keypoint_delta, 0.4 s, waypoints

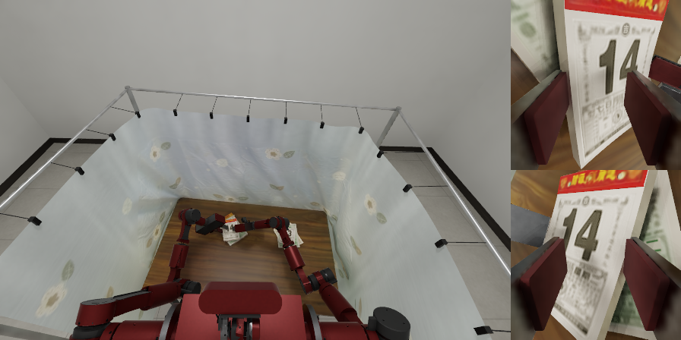R -70 1175 640, -70 67 25, 69 55 47, 37. L -148 1178 633, 61 77 17, 77 -63 13, 37. Camera 1236, 2 72 69, 100 -3 0

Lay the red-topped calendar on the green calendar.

R505510509503501507498497501 L507509514499502497505496501
